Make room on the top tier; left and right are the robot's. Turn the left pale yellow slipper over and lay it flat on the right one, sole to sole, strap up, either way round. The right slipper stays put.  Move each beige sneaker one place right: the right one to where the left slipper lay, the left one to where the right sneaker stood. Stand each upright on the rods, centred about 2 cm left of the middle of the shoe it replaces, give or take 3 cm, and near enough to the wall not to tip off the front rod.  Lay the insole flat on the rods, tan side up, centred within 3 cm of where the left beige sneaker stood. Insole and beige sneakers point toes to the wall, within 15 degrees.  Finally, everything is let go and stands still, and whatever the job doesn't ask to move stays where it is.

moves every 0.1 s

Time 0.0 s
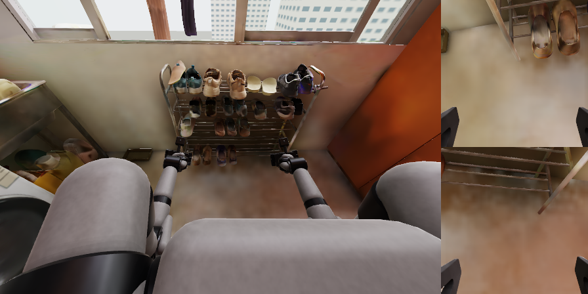C546 R588656381515565574597477500089e575603264 L443657382486567573598522499089e455603265

R500493500e500493500 L500493500e500493500 B500500502
R500486500e500486500 L502488499e500486500
R500480500e500480500 L502482499e500480500
R500478500e500477500 L501479500e500477500
R499477500e500477500 L501479500e501477500
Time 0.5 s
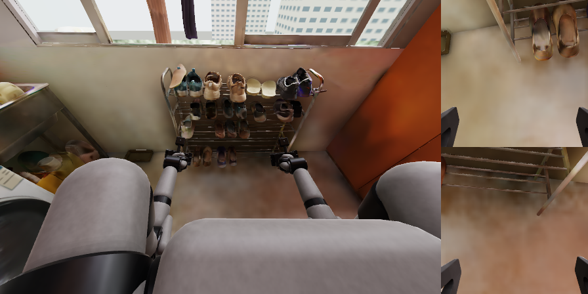C546 R588654383515565574597477500089e575602265 L443655384486567573598522498089e455602267

R500478499e500477500 L502479499e501477500
R500478500e500477500 L501478499e500477500
R500477500e500477500 L501479499e500477500
R500477500e500477500 L501479499e500477500
R500477500e500477500 L501479499e500477500
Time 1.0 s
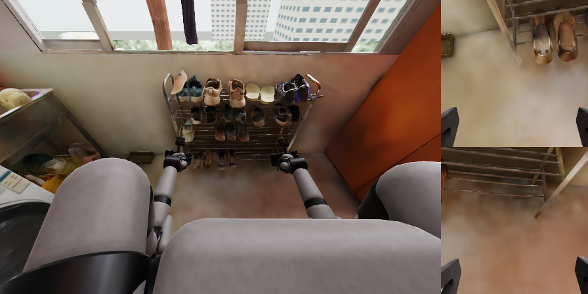C546 R585656384515565574597477500089e572603266 L440657385486567573598522499089e452603268

R500477500e500477500 L502479499e500477500
R500478500e500478500 L502479499e501477500
R500477500e500478500 L502479500e501477500
R500477500e500478500 L501479500e500477500
R499477500e500477500 L501479499e500477500
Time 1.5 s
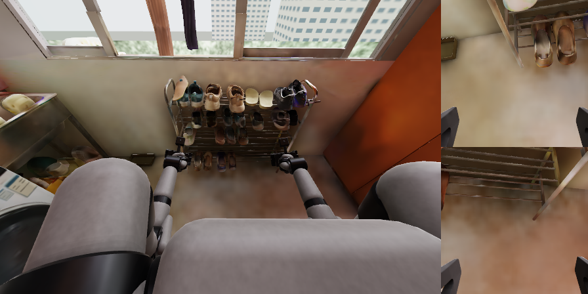C546 R589657383515565574597477500089e577604266 L444658383485567573598522499089e457604266

R499477500e500477500 L501479499e500477500
R500477500e500477500 L502479500e501477500
R500477500e500477500 L502479499e500477500
R500477500e500477500 L501478500e500477500
R500477500e500477500 L501479499e500477500
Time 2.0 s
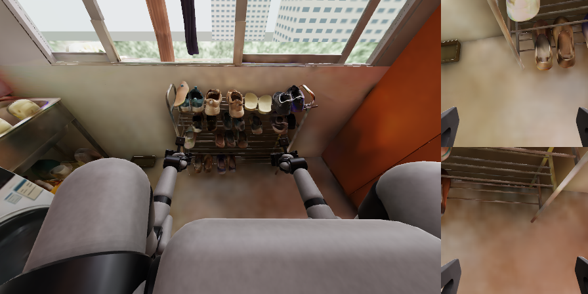C546 R584653382515565574597477500089e571601265 L439654383486567573598522499089e451600266

R500477500e500477500 L502479499e500477500
R500477500e500477500 L501479499e500477500
R500477500e500477500 L501479500e501477500
R500477500e500477500 L502479500e501477500
R500477500e500477500 L501479500e500477500
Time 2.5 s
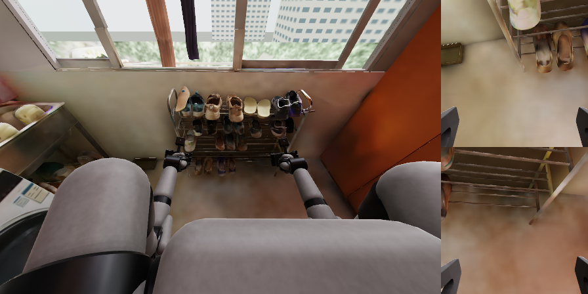C546 R589656383514565574597477501089e577603265 L443657382485567573598522500089e457603265

R500477500e500477500 L501478500e500477500
R500477500e500477500 L501478499e500477500
R500477500e500477500 L501479499e500477500
R500477500e500477500 L501479499e500477500
R500477500e500478500 L502479500e500477500
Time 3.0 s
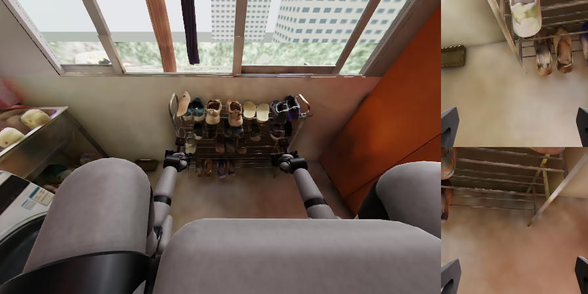C547 R587658380516565574597477499089e573605263 L442659382486567573598522498089e453605265

R500477500e500478500 L501479499e500477500
R500478500e500477500 L501479499e500477500
R500483500e500483500 L502485500e501483500
R500490500e500490500 L502492500e501490500
R500496500e500496500 L501497500e500496500
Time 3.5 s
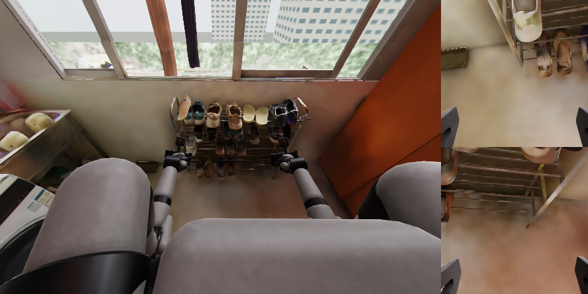C546 R586655382515565574597477500089e573603264 L441656383486567573598522499089e452602265

R500497500e500497500 L501499499e500497500
R500498500e500498500 Le500497500
R500498500e500498500 L502499500e501498501
R499498500
R499498500
R499498500
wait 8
R499488498503500502500 L504489497503500499500
R498478495507499503500 L508479494506500498500
R498462490512499505490 L514466489510501495492
R500454485514499507490 L515461483512501494492
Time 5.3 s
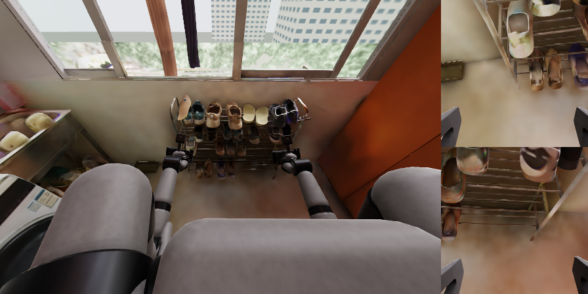C546 R584644380511557582598483498081e573605257 L446645381490559580598517499083e453605259

R496449485516498508487 L516456481514501494489
R495449486516498508493 L518457481514501494494e513509466
R496450485516498508488 L518456482514500494491e516508469
R496449486516498508492 L519455483514501493495
R497459489513498506492 L519454484515501493491
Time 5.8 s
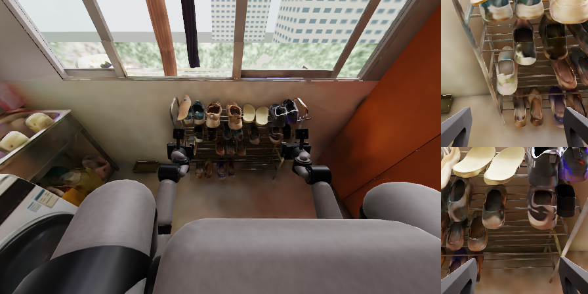C546 R581618373502533594600496499063e572608243 L455621373497537593600507500068e457609244

R497469492510499505500 L519454484515501493494
R500483496505499503500 L515465487511500494494
R501492498 L511473490508500496500
R503497500 L506486495504500498500
R501497500 L502494497
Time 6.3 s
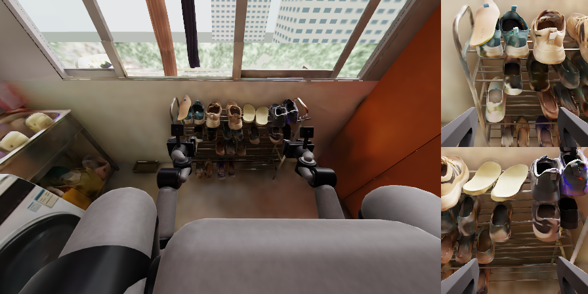C546 R580613371500527596600500500060e571608240 L460607369500523597600501500061e460610238

R501497501
R502497501
R502497501
R501497500
R500498500
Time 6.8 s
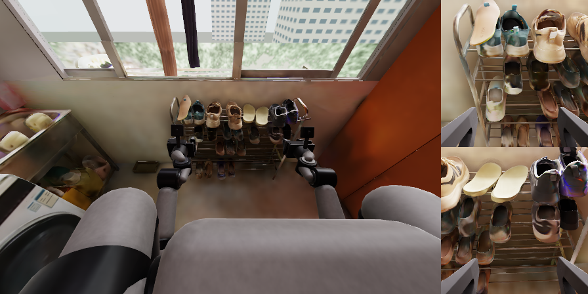C546 R581613371500527596600500500060e570608240 L460607368500523597600501500061e460610238

hold
hold
R500498500
R500498500
R500498500
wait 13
B504501500
B509503500
B514505500
B517506500
B518507500
B519507500
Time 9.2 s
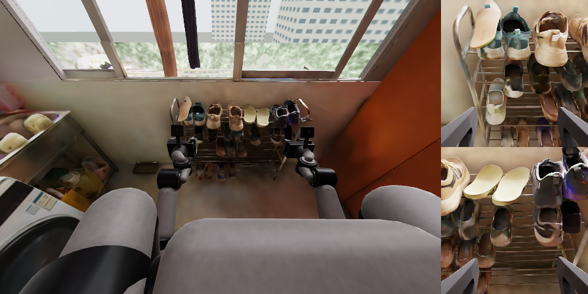C546 R580612372500527596600500500060e570607241 L459606369500523597600501500061e460609238

B519507500
B519507500
B518506500
B518506500
B518506500
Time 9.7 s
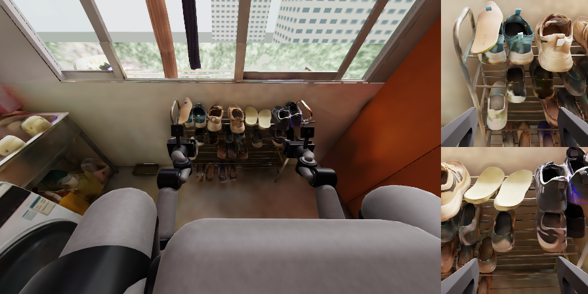C546 R582615373499527596600500501060e573610242 L461609369499523597600501501061e463612238

B518507500
B519507500
B519507500
B519507500
B519507500
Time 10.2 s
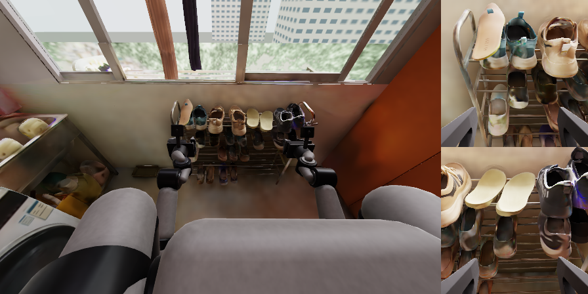C546 R581614372500527596600500500060e571609240 L460608368500523597600501500061e461611237

B519507500
B518507500
B518507500
B518507500
B519507500
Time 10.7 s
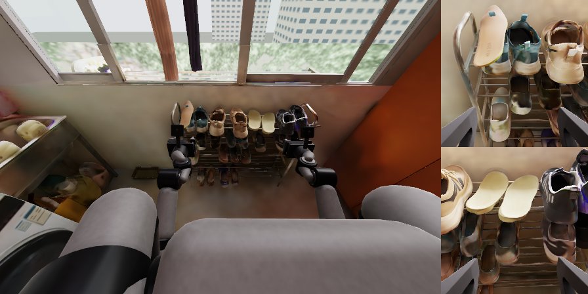C546 R587614373502527596600500498060e575609241 L466608372501523597600501498061e464611241

B519507500
B519507500
B519507500
B518506500
B518506500
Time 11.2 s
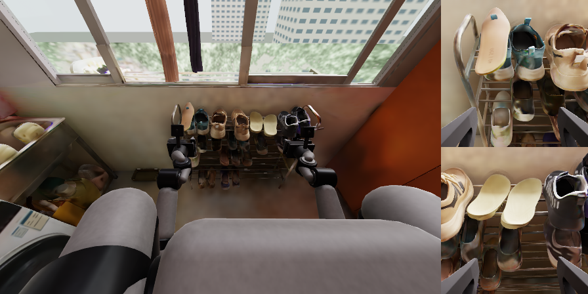C546 R580619375499527596600500502060e572614243 L459613370498523597600501502061e462616239

B518506500
B518507500
B519507500
R500498500 B519507500
B519507500
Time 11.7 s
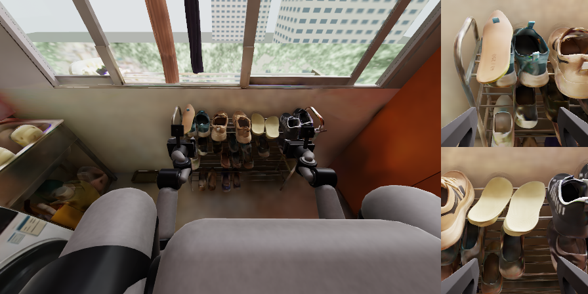C546 R584611371500527596600500500060e574606240 L463605368500523597600501500061e464608237

B519507500
B519507500
B518507500
B518507500
B518507500
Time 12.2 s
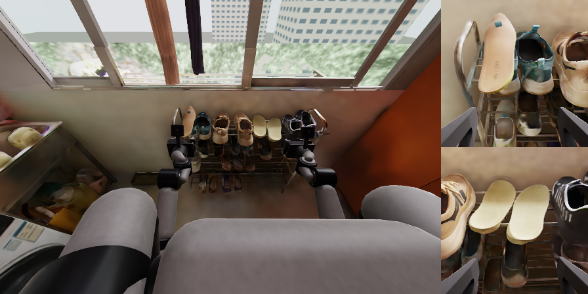C546 R580607374500527596600500500060e570603242 L459602371500523597600501500061e460604240

B518507500
B519507500
B519507500
B519507500
B519507500
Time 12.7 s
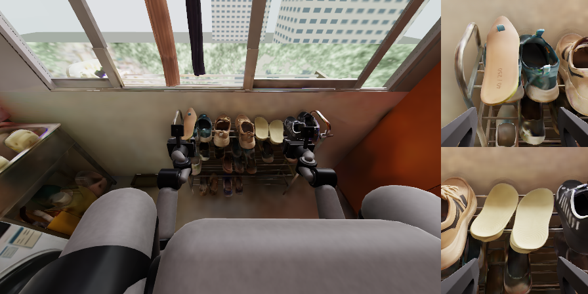C546 R581613373499527596600500501060e573608241 L460607368498523597600501501061e463610237

B519506500
B518506500
B518506500
B518507500
B518507500
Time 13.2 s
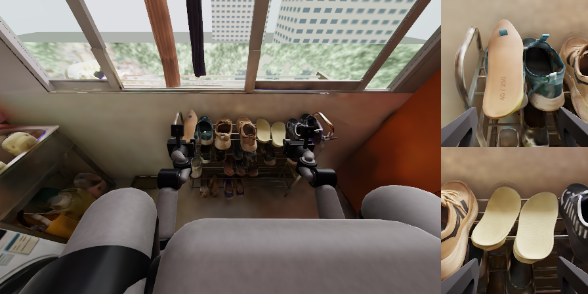C546 R582610372501527596600500499060e570605241 L461604370501523597600501499061e460607239

B519507500
B519507500
B519507500
B519507500
B518507500
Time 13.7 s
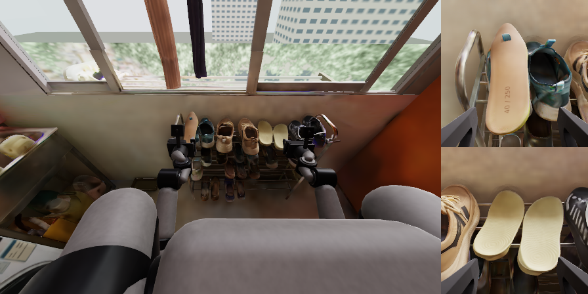C546 R583616375500527596600500500060e574612243 L463611371499523597600501500061e464613240

B518507500
B518507500
B519507501
B519507500
B519507500
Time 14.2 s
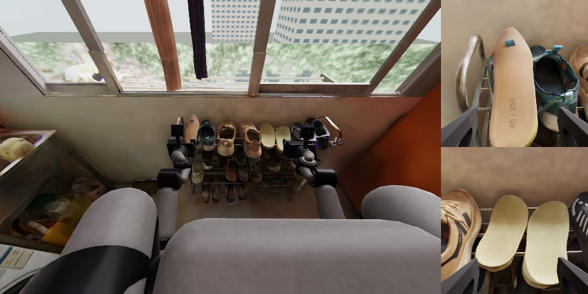C546 R584610374500527596600500500060e575606243 L464605370499523597600501501061e465607239

B519506500
B518506500
B518506500
B518507500
B519507500
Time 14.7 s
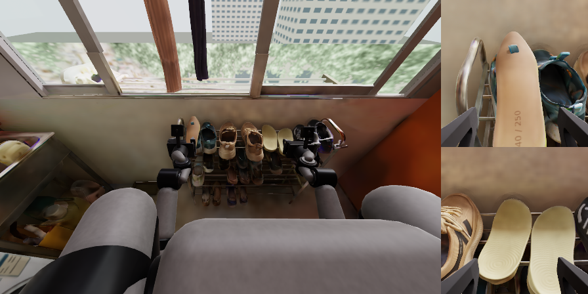C546 R584614372500527596600500500060e573610240 L463609369500523597600501500061e463611238

B519507500
B519507500
B514505500
B509504500
B505502500
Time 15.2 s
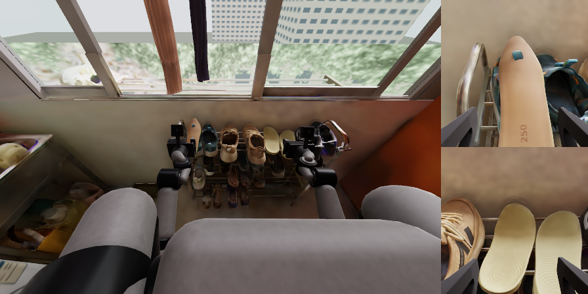C547 R581614373500527596600500500060e571609241 L460608369500523597600501500061e461611238

hold
hold
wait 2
R498506500501503507500
R495513499502506514500
R491525498503511525494
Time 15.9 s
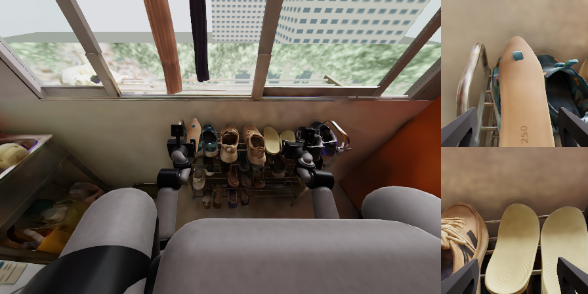C547 R580617372502524597599513495059e566611241 L460608369500523597600501500061e461611238

R486533497504514532494
R485536497504515536492
R492521498502510522500e472500502 Le500498500
R497504500501504507500e498498500 Le500498500
R500495501e513498499 Le500498500
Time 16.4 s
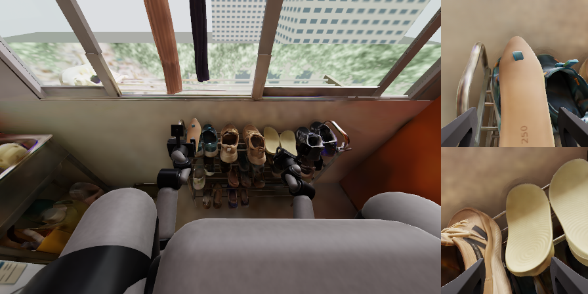C547 R576629371508523597586547482050e551612241 L460608369500523597600501500061e461611238

R494510501502506514500
R494511501502506514500e488498502 Le500498500
R494507500500503507500e499498501 Le500498500
Re513498498 Le500498500
R495511500502506514500
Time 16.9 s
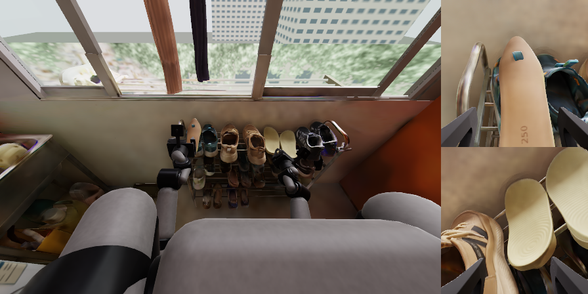C547 R575632370511522597579558478050e552612240 L460608369500523597600501500061e461611238

R494510501503506514500e492498503 Le500498500
R494507501501503507500e502498501 Le500498500
Re514498498 Le500498500
R495512499501506514500
R493512500501506514494e492498503 Le500498500
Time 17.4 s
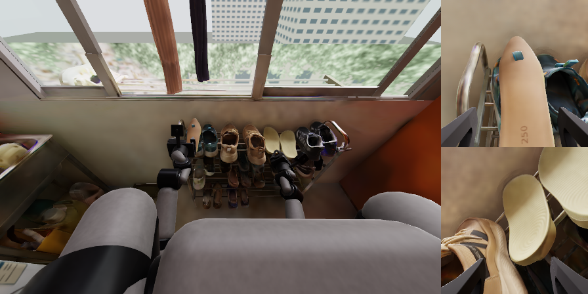C547 R573638371515521597563574474049e551612241 L460608369500523597600501500061e461611238

R491513500501506514494
R497505500501503507500e500498501 Le500498500
R498502500500502504500e507498500 Le500498500
R496506500501503507500
R496506500501503507500
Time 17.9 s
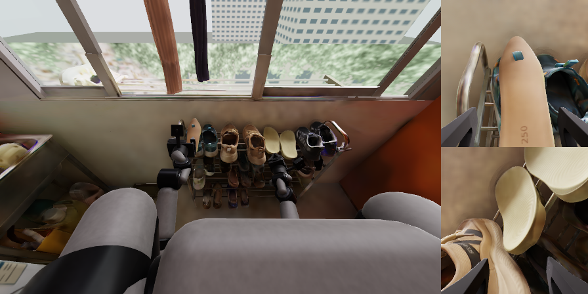C547 R571643370518523596550581471044e549612241 L460608369499523597600501500061e461611238

R496502501500501503500
R498496502
R498495502
R498496502
R498496502
R499497501
R500497501
R500497501
R500497501
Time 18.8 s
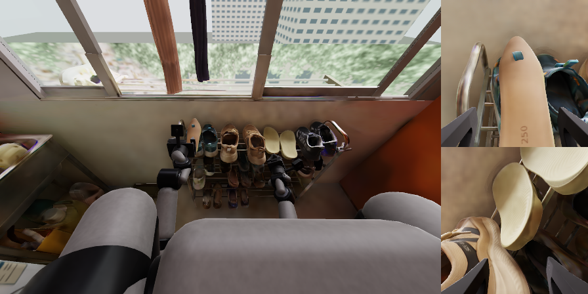C547 R571643370518524596549582471044e549612242 L460608369499523597600501500061e461611238

R500498500
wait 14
Re505499499 Le500499500
R500501504503501508500
R500502504503501508500e503498504 Le500498500
R503503507504503510500
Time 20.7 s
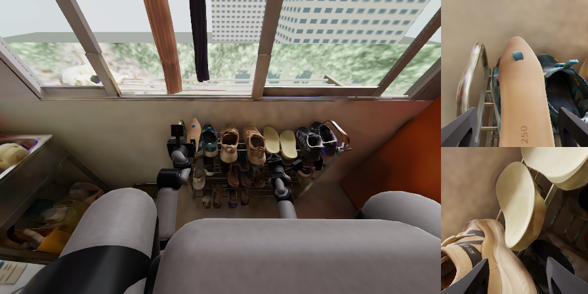C547 R570643371517522596541587473044e549612243 L460608369499523597600501500061e461611238

R503502504503502507500e502498505 Le500498500
R503506511507503518500
R504504509506503514500e500498510 Le500498500
R503502504502502506500e506498505 Le500498500
R502503509505503514500
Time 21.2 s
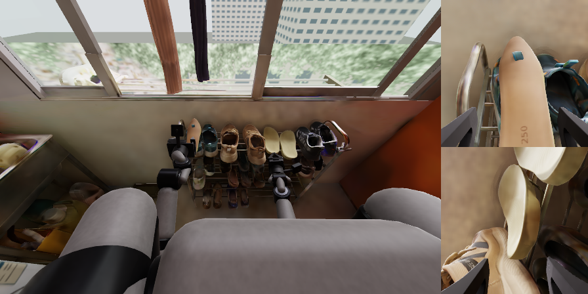C547 R571646375518517597521595479044e549612247 L460608369499523597600501500061e461611238

R503508517508504522500
R504505513505503514500e499496515 Le500499500
R501501515505501512500
R503501519504501508500
R505503523502501504500
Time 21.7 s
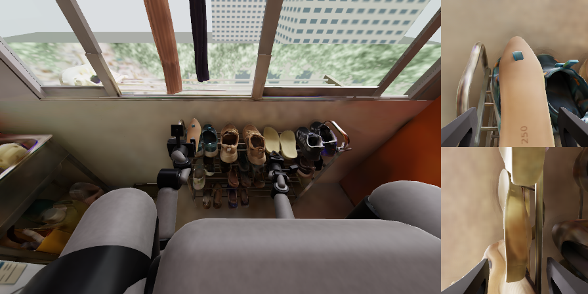C547 R572650382519514597498599486044e549611255 L460608369499523597600501500061e461611238

R504499520
R505497516
R504498507501500501460
R503500502500500501460
R502499500500500500470
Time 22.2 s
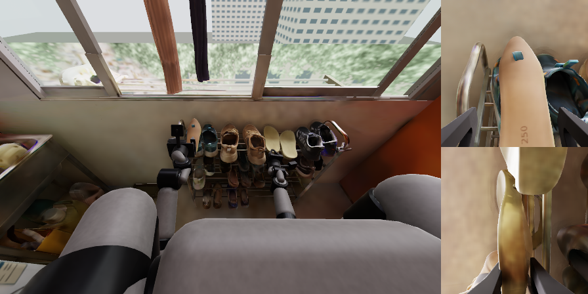C547 R573649387518513597498599487018e550609261 L460608369499523597600501500061e461611238

R502499499500500500482
R502499500500500500482
R501500500500500500482
hold
R501498500
